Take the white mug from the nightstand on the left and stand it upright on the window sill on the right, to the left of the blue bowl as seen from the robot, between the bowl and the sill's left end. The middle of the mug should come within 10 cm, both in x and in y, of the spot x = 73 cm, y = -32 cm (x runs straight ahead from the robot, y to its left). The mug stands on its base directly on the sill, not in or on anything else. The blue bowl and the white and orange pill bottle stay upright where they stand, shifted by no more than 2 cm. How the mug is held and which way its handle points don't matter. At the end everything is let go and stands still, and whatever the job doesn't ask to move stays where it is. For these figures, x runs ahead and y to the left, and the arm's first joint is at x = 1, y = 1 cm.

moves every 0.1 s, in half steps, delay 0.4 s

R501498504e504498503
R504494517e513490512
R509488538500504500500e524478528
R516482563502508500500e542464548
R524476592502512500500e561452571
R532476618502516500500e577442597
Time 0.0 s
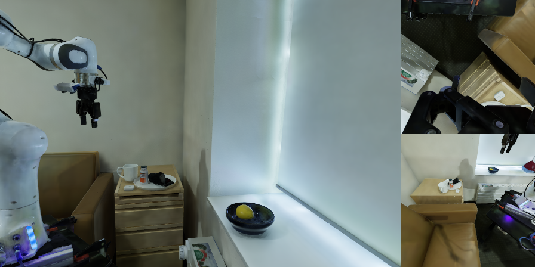C508 R382532503497600504422496562089e336460390

R539482643500518500500e592440624
R544492666500520500500e601442649
R545506686498524500500e604450672
R547522702498526500500e603464694
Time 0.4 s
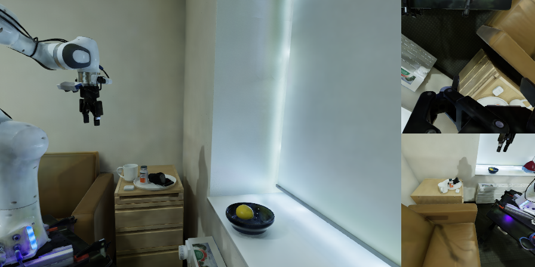C508 R383530510498600506423495564089e340457395

R547542716498528498500e598484709
R544564724499528496500e589506720
R541586728499530494500e576528728
R533606727501530492500e561552729
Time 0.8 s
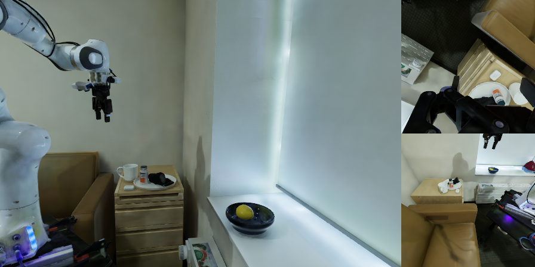C508 R387529531499600508430494571089e352450412

R528622722501530490500e546574724
R519636713502528488500e531594714
R511644699504526486500e517610700
R503650684504524484500e505622682
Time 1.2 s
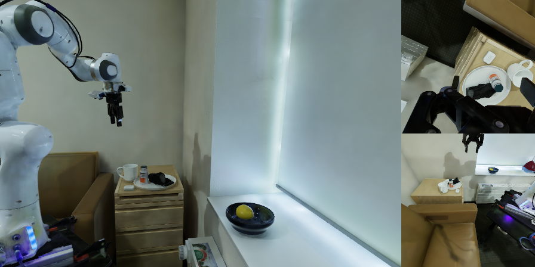C508 R392539561501600508440494580089e364450440

R497650667506522483500e494630663
R492644648506520483500e487630641
R488634630508516483500e482626619
R489618610508514485500e481618596
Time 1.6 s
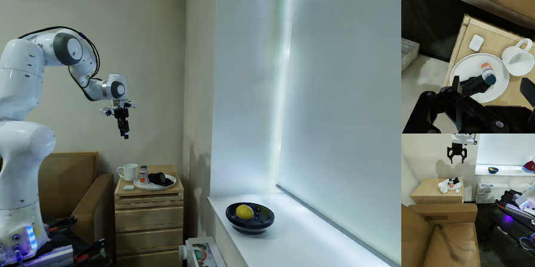C508 R392560589507599509451496587089e369461469

R492596590508510487500e479602576
R496572572508508489500e482582556
R501542555507506491500e487558537
R507516539507504493500e493536521
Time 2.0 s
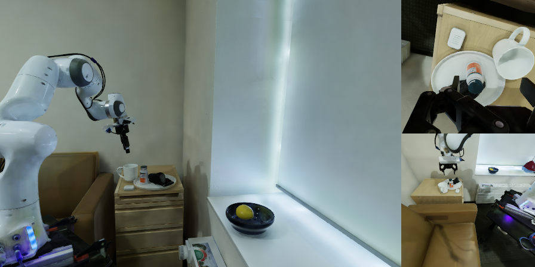C508 R389584607514599509458498591089e367477488

R510498528505504493500
R511490520505502495500
R510488516505502495500
R508492513
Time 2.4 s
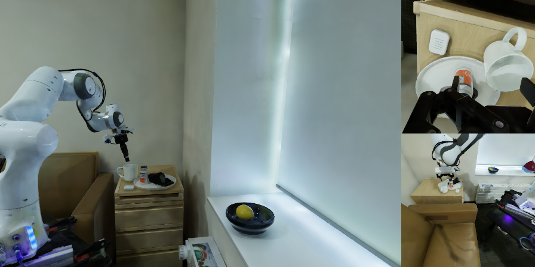C508 R386597615518598510461497592089e365489497

R509494511
R505496509
R503498506
R501500504
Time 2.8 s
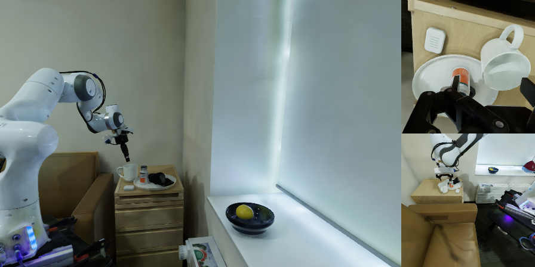C508 R387597617519598511461497592089e365490497

hold
hold
hold
hold
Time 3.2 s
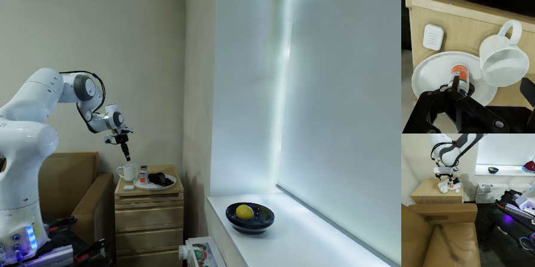C508 R387596618521597512462496592089e364490498

hold
R504526499498500500460
R510552497498500500460
R510550497500500500460
R512558502500500502462
R512554504500500502472
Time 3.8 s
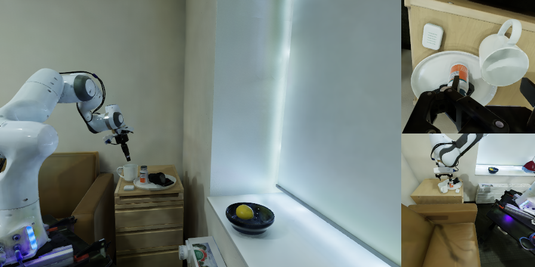C508 R388596618521597513462496592088e364491498

R511550506500500502481
R509534505502500502492
R509530507
R509524507
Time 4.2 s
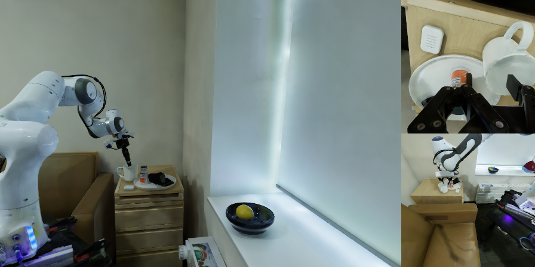C508 R389604617521597512462497592051e365494500

R507522507
R507522507
R507520505
R507520505
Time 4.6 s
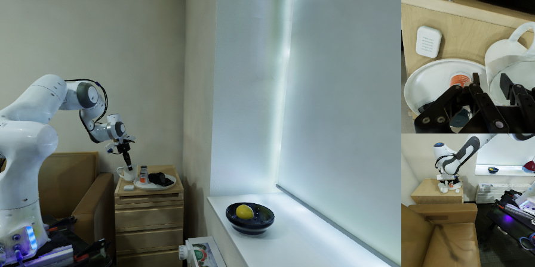C508 R390610618521597512462497592038e365498501

R507520505
R505518505
R505512505500500502463
R504506503500500502463
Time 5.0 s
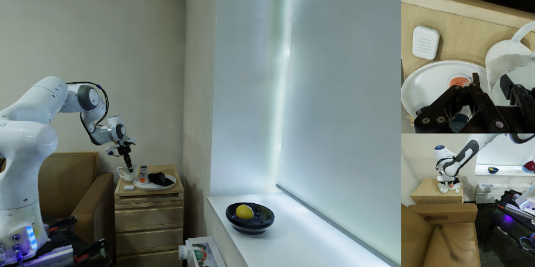C508 R391613618521597512462497592038e366500502

R504502503500500502466
R504500501500500502475
R504500501500500502486
R503502496498500502493
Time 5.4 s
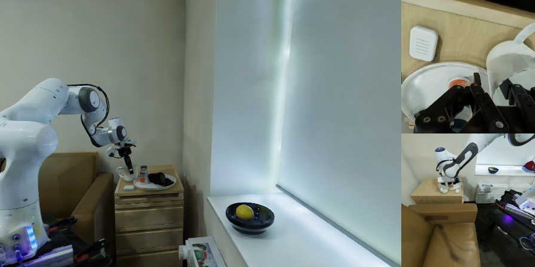C508 R391616619521597512462497592030e366502503

R501502496498500502493
R501502496498500502493
R501502496
R501502496
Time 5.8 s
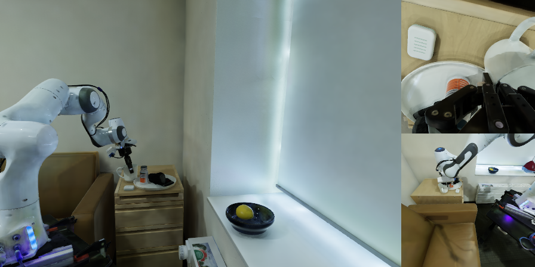C508 R392616619521597513462496592007e366503503

hold
hold
hold
hold
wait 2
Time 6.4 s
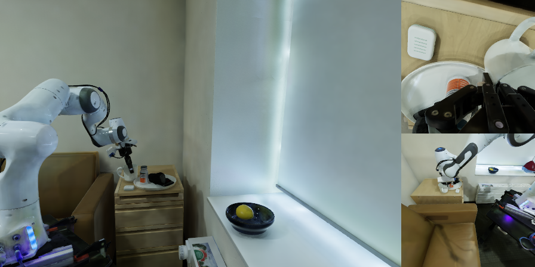C508 R392616619521597513462496593007e366503503

hold
hold
hold
hold
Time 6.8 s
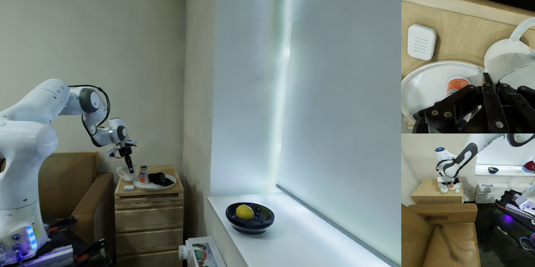C508 R392616619521597512462496592007e366503503

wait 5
R498476498
R498452498
R498414498
R498378502
R496348497
R495334489508500501493
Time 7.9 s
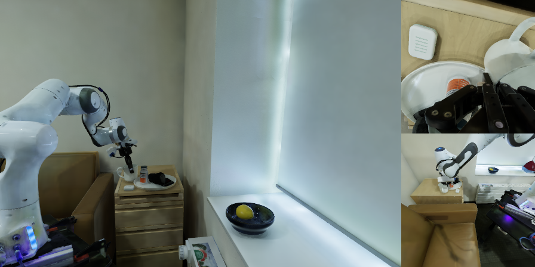C508 R392616619521597511462497592007e366503503

R492338467508500501493
R490350444508500501493
R489364422506500501493
R487372407
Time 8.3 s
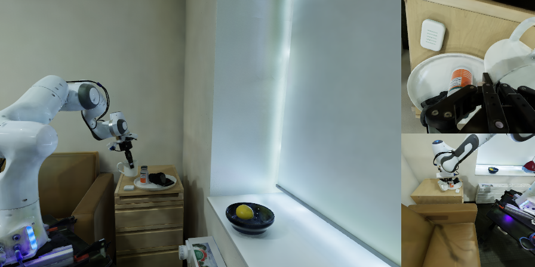C508 R393605618521597509462500592007e366497501

R486404425
R487430448506500499493
R490454470508498499493
R492468487508498499493
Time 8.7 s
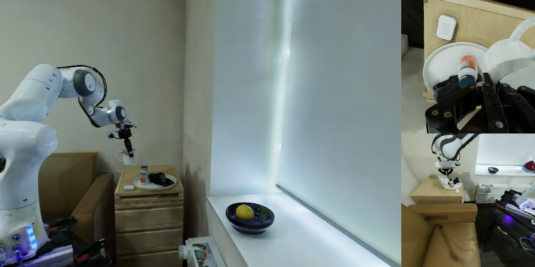C508 R393587612521597509462499593007e366484494

R492472497508498497493
R493470505510500497493
R495470507510500497493
R497476506508500497493
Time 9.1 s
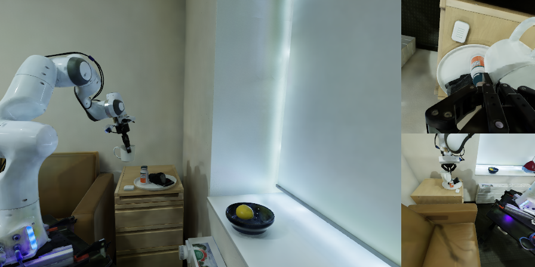C508 R393580604520598508462500593007e366475487

R502486502
R504496501
R504502501
R504506503
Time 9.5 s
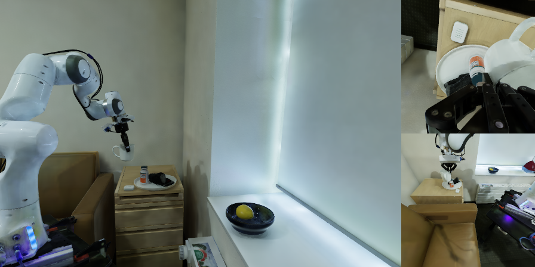C508 R391578604519597511461498592007e366473485

R501504504
R501502506
R499502506
R501502506
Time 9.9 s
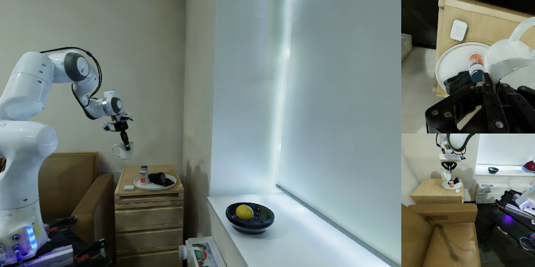C508 R392576604520597512461496592007e365472484

R501502506
R501502506
R501502506
R501502506
R501502506
R501502506
R501500506
R501500504
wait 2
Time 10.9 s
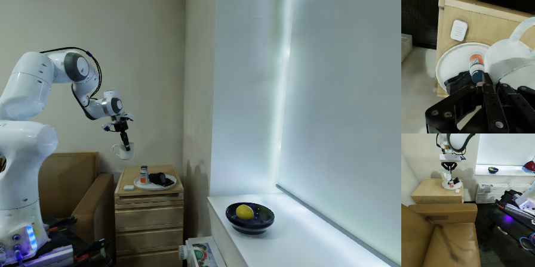C508 R392576604521597512462496592007e365472484

hold
hold
hold
R513502494e506500499
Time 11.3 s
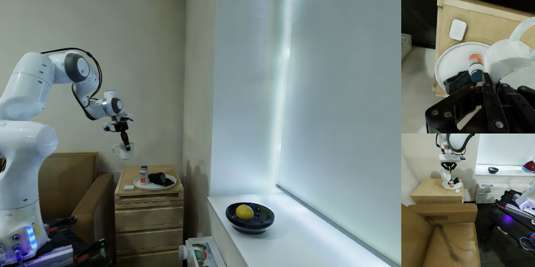C508 R392577605521597513462496592007e365472484

R551508481498500502493e521496495
R610516461497498504493e544494488
R675526431497496506493e570488477
R729538394497496508493e592482462
R760544354499494510493e605476444
R676532381500494512493e576476450
R669528356502494512493e573470435
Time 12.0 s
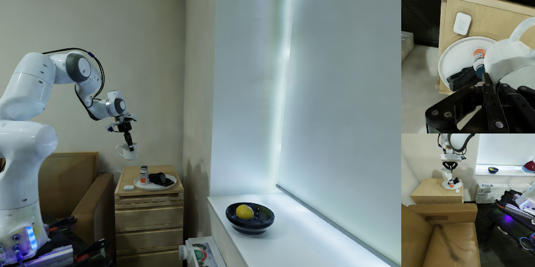C508 R401577603521597512463497593007e369473484

R667524325505492511493e572464419
R692524278507492509493e578458400
R636514321505494507493e554462413
R631514298505496505493e549462406
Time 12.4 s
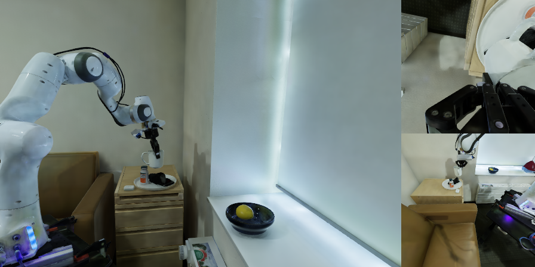C508 R442585585521597509463499593007e383473480

R612512287505496505493e540462403
R607514264508494503493e535460394
R599514251506496501493e529462391
R574510270506496499493e518464400
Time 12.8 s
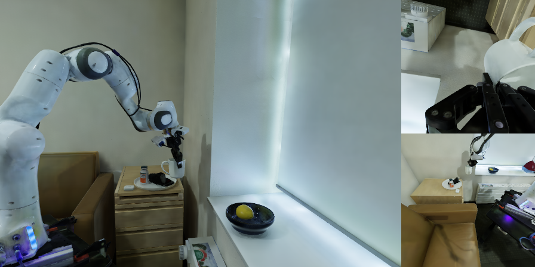C508 R475590557519598509463498593007e396471470

R537504319504496499493e504466416
R501496387506496499493e492470440
R476488452506496499493e483474465
R465486493506496501493
